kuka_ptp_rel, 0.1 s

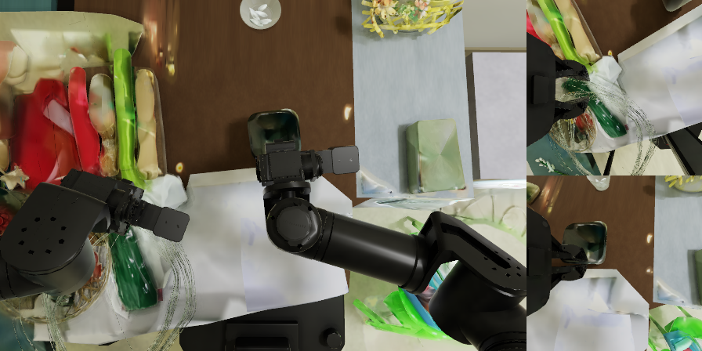R joints -41 -17 79 -95 -134 -68 -71, 420 -33 85, 21 2 -98, -97 -10 -21, 5. L joints -76 60 -113 -130 -14 58 -70, 298 273 139, -9 17 -98, -94 32 14, 39. Camera 301 -1 852, 11 0 -99, 0 -100 0

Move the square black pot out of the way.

R: PTP_REL {A1 -0.01, A2 -0.55, A3 -0.35, A4 -0.10, A5 -0.24, A6 0.49, A7 0.12}
R: GRIP(0.0)
L: PTP_REL {A1 -0.83, A2 0.86, A3 0.80, A4 0.06, A5 1.19, A6 -1.75, A7 -1.09}
L: GRIP(0.0)
